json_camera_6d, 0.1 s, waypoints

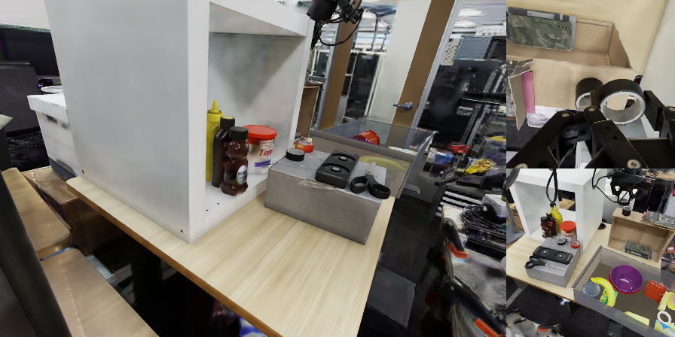R 153 -364 800, -36 79 49, -47 30 -83, 46. Camera 313, 10 -91 -40
{"arm": {"position": [0.153, -0.364, 0.800], "rotation": [0.806, 0.530, -0.263, -0.470, 0.303, -0.829], "gripper": 0.046}}

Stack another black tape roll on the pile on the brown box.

{"arm": {"position": [0.128, -0.378, 0.838], "rotation": [0.797, 0.533, -0.284, -0.494, 0.305, -0.814], "gripper": 0.006}}
